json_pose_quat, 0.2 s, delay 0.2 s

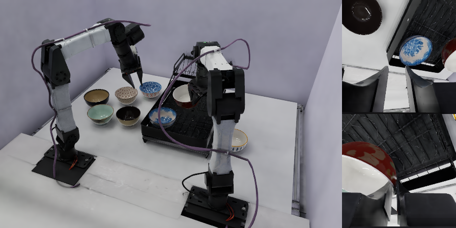R 306 -121 198, 27 7 -96, -56 -80 -21, 6. L 284 124 241, 29 -15 -95, 46 -85 27, 30. Camera -584 -359 820, 75 29 -60, 36 -93 0
{"right": {"position": [0.306, -0.121, 0.198], "rotation": [0.075, -0.941, 0.308, -0.117], "gripper": 0.006}, "left": {"position": [0.284, 0.124, 0.241], "rotation": [0.110, 0.953, 0.254, 0.123], "gripper": 0.030}}

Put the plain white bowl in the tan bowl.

{"right": {"position": [0.300, -0.045, 0.202], "rotation": [0.127, -0.971, 0.146, -0.140], "gripper": 0.000}, "left": {"position": [0.278, 0.066, 0.261], "rotation": [0.118, 0.969, 0.164, 0.141], "gripper": 0.031}}
